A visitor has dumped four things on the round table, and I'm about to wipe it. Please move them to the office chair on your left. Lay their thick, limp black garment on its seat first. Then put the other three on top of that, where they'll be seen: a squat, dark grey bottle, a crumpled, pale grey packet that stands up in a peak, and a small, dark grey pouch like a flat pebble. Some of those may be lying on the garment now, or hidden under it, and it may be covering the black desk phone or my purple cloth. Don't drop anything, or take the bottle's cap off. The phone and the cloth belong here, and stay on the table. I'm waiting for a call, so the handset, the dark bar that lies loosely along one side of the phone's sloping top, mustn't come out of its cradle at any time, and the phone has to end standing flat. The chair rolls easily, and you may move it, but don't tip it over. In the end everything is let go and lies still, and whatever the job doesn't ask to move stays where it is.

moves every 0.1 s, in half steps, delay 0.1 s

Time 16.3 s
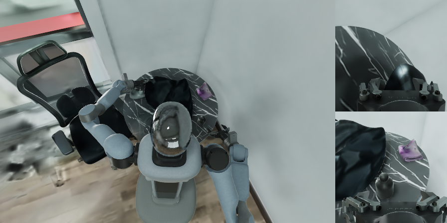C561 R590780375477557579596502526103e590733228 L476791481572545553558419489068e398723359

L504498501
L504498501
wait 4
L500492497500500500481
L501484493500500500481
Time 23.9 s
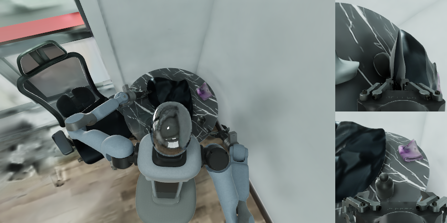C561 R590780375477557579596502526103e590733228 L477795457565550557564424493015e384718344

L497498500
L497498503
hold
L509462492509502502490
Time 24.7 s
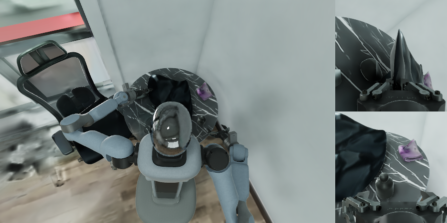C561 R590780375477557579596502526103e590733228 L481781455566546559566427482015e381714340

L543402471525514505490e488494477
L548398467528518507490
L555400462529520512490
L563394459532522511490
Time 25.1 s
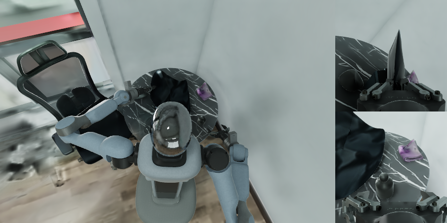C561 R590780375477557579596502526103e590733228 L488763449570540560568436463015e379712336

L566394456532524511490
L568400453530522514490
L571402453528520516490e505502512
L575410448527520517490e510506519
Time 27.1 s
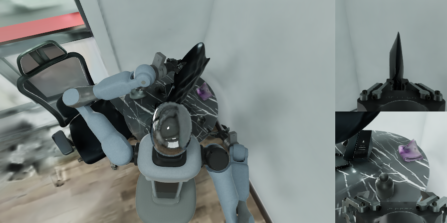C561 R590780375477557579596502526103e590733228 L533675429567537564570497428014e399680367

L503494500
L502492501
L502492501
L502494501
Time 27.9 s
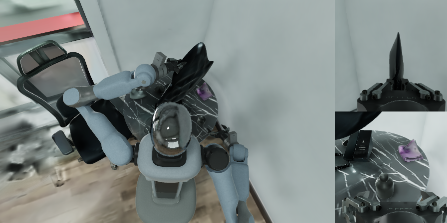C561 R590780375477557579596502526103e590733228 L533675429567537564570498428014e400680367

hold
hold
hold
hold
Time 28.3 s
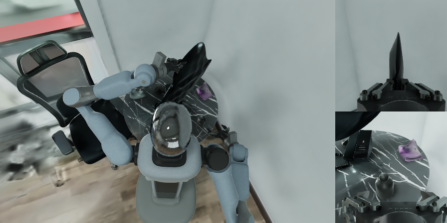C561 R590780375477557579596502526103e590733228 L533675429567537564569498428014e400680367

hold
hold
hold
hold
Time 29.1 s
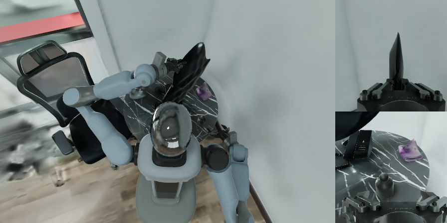C561 R590780375477557579596502526103e590733228 L533675429567537564569498428014e400680367

hold
hold
hold
hold
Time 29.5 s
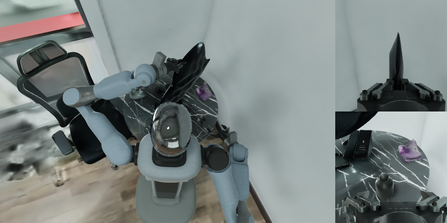C561 R590780375477557579596502526103e590733228 L533675429567537564569498428014e400680367

hold
hold
hold
hold
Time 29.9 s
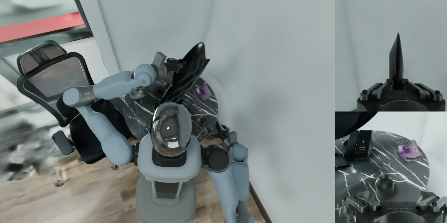C561 R590780375477557579596502526103e590733228 L533675429567537564569498428014e400680367

hold
hold
hold
hold
hold
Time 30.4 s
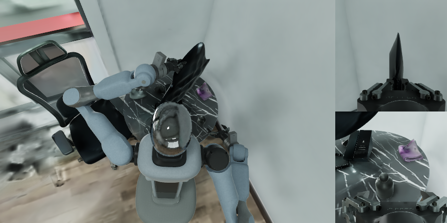C561 R590780375477557579596502526103e590733228 L533675429567537564569498428014e399680367

hold
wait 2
L473500514500494500490
L445498525500490500490
L432498532500488500490
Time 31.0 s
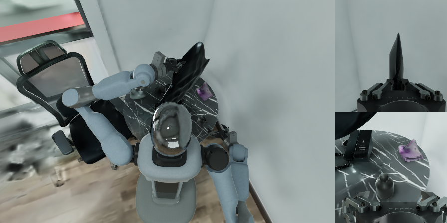C561 R590780375477557579596502526103e590733228 L528675431565537566572498431014e397679365

L434500529500488500490e460482454
L434502529500486500490e463476451
L433498530502486501490
L434500529499488502490
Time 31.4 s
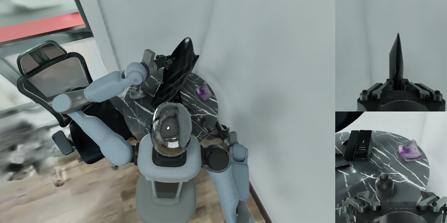C561 R590780375477557579596502526103e590733228 L516674436560536572577498437014e390678357

L433504530499488502490
L435500531500488500490e474490460
L433502530500488500490e475488458
L429500529500486500490
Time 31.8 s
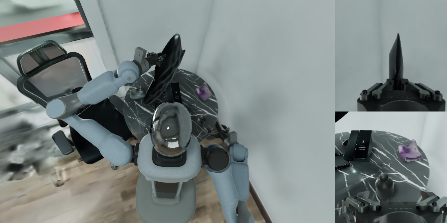C561 R590780375477557579596502526103e590733228 L502674442553537576582498443014e385678350

L430498527500486500490
L430502525499488502490
L425502524500488500490
L427502522500488500490e481498461
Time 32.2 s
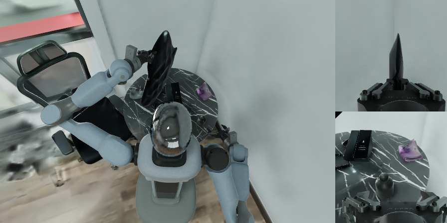C561 R590780375477557579596502526103e590733228 L488674447547536581587498451014e381679343

L429506519500486500490e482496462
L427502515500486500490
L427500515500488500490
L427504512500488500490
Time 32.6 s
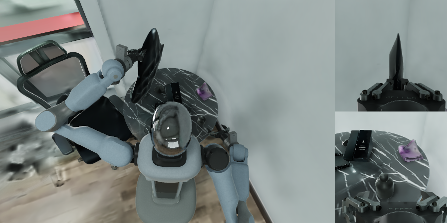C561 R590780375477557579596502526103e590733228 L473674450539536585591498459014e377680335

L426506511500488500490
L428508508500488500490
L428508505500488500490
L426508504501488498490
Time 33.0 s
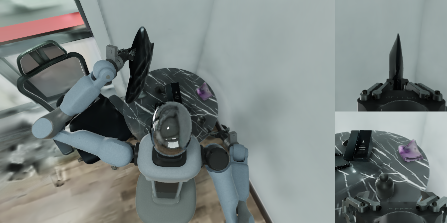C561 R590780375477557579596502526103e590733228 L457674452531535588595498468014e374683327

L428510502501488498490
L429512501500488500490
L432512498500490500490
L430508496502490501490
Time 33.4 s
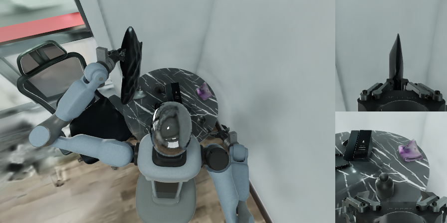C561 R590780375477557579596502526103e590733228 L442676451524534591597498476014e372687319

L429506495503488500490
L430508493501490498490
L433508493501490498490
L431510492500490500490
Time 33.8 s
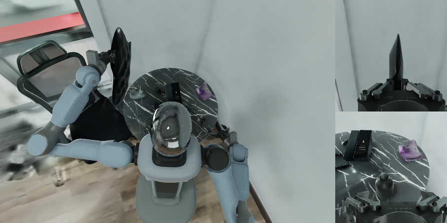C561 R590780375477557579596502526103e590733228 L427677450516532593599498483014e370690310

L430512491500488500490
L430514491500488500490
L434516489500490500490
L433520486500490500490
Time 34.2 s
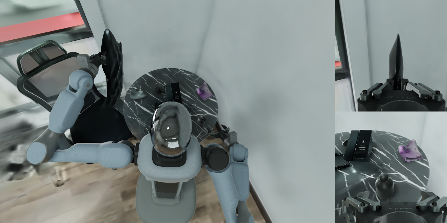C561 R590780375477557579596502526103e590733228 L414679448509531595600498491014e370694304

L432522488499490502490
L433526486499490502490
L433528483498492499490
L436528483498492499490
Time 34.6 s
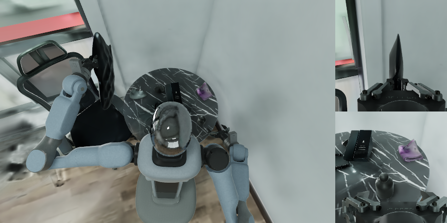C561 R590780375477557579596502526103e590733228 L400683445503530595600498498014e370697296

L438532484498494499490
L440536481496496499490e507494454
L437538481496496499490e509486452
L439536480496496499490
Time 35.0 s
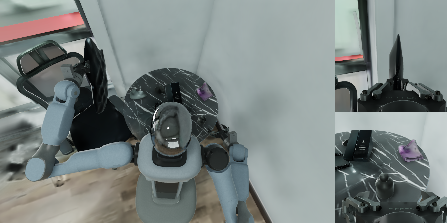C561 R590780375477557579596502526103e590733228 L388689441499532595600498502014e372699287

L440540478
L441540477496496499490
L444546477496496499490e510474456
L448546475496496499490e512464455
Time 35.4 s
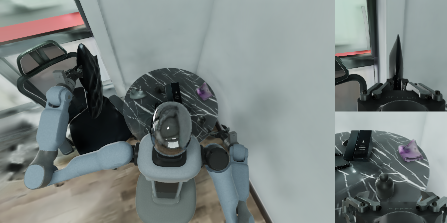C561 R590780375477557579596502526103e590733228 L376696436497533594600497504014e374698279

L445546472494496500490
L447548473
L445548475497496497490
L447552473496496499490e513466472
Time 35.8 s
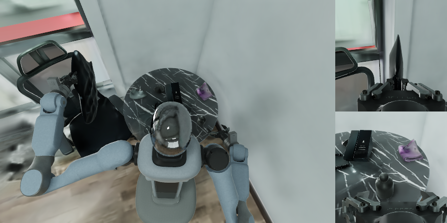C561 R590780375477557579596502526103e590733228 L364706430495536593600498506014e376692270

L450552476496496499490e511458478
L447554476494496500490
L450554479496496499490
L450558482496496499490
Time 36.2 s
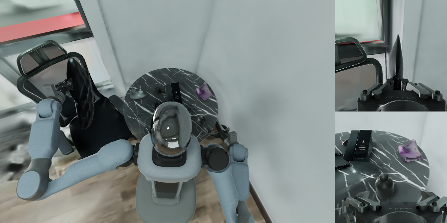C561 R590780375477557579596502526103e590733228 L355714426493537592600498508014e378688267

L452560486496498499490
L453560487494498498490e498478509
L454564493493504499490e493478520
L460568501493510499490
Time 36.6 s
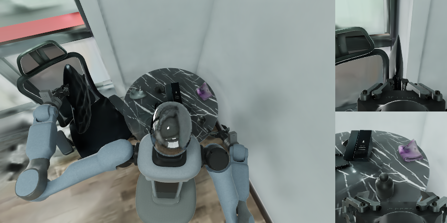C561 R590780375477557579596502526103e590733228 L346725423493540591600498508014e378686267

L459568502493510499490
L461570506491510498490
L466570513491512498490
L469568518493512499490
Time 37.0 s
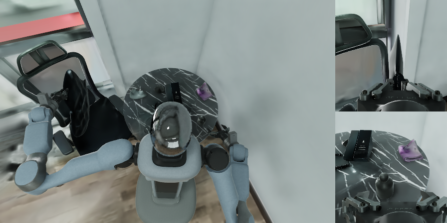C561 R590780375477557579596502526103e590733228 L340738425501544590600498499014e375685275

L469570518493510499490
L469572518492512501490
L472572518490512499490
L469570518493510499490
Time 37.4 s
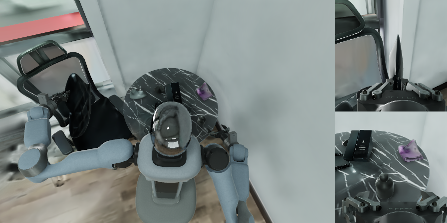C561 R590780375477557579596502526103e590733228 L336751430511549587599498489014e372687287

L470570517493510499490
L473568514492508501490
L478544508494504500490
L483536504496504499490
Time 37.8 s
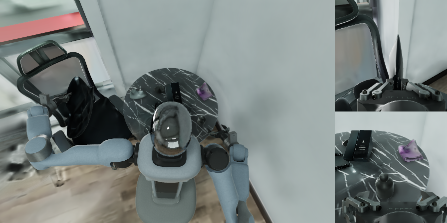C561 R590780375477557579596502526103e590733228 L332764434517553583598498481014e370691300

L488536505497504500490
L491538505497502500490
L493530502496502499490
L493526502
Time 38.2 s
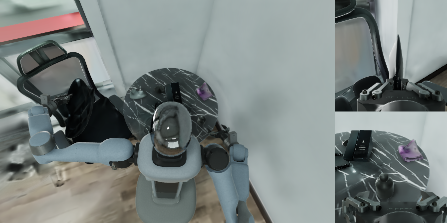C561 R590780375477557579596502526103e590733228 L331770435520554582597498478014e370693307

L493522502497502500490
L497518500
L494516500
L497518500498500499490
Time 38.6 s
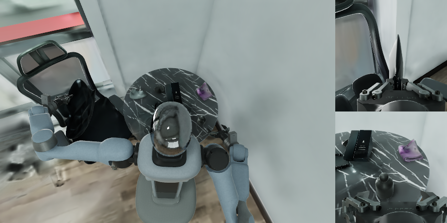C561 R590780375477557579596502526103e590733228 L330773436521555581597499476014e370694310

L499518502
L499516502498502499490
L498510499
L497506497
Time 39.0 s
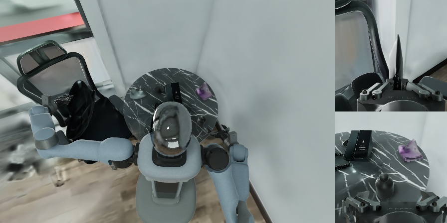C561 R590780375477557579596502526103e590733228 L330775436522556580597499475014e371695313

L498504499
L498504499
L500504497
L501504498
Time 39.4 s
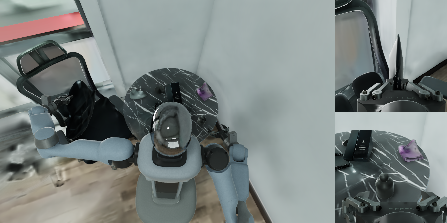C561 R590780375477557579596502526103e590733228 L329775436522556580597498475014e371696313

hold
hold
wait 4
L521520491502506507490
L541540482504514517490
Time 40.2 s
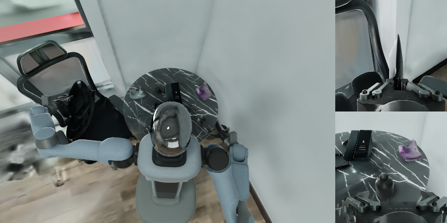C561 R590780375477557579596502526103e590733228 L330776436522555580597499475014e371695312

L544542479503514515490
L547528475503510515490
L554518470507510519490
L568522463507514519490
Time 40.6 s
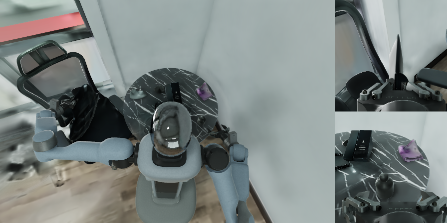C561 R590780375477557579596502526103e590733228 L338782432521555581594513467014e370693308

L572530461506514518490
L569532458506514518490
L566528462507512519490
L561528462507512519490
